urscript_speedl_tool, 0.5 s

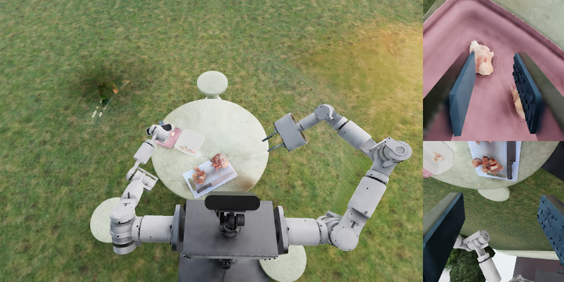R 269 1011 550, -68 72 -11, 40 24 -89, 51. L -345 1297 837, 1 84 54, 98 -12 16, 27. Camera 1355, -2 87 50, 100 2 0

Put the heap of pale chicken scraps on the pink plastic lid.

speedl(in_tool([0.000, 0.000, 0.000, 0.00, 0.00, 0.00]), a=5) # right
rq_move(120) # right
speedl(in_tool([-0.117, 0.167, -0.128, -0.02, -0.49, 0.44]), a=5) # left
rq_move(180) # left
